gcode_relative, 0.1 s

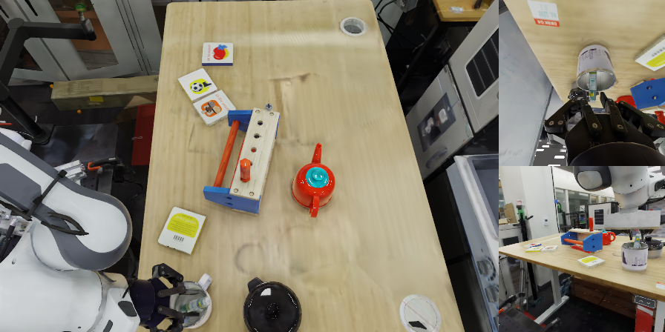R 483 -329 122, 63 1 -78, -2 100 0, 37. Camera 588 -392 848, 3 45 -89, 100 -6 1

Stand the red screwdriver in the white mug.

G91 G1 X-1.8 Y5.9 Z15.5 A0.1 B0.8 C-0.2 S38.9
